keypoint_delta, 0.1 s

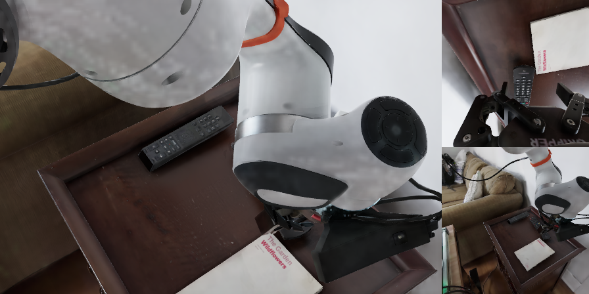R 115 702 431, -12 94 31, -93 0 -38, 88. Camera 784, 0 78 63, 100 0 0

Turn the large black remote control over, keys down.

R516512500491493517492493514
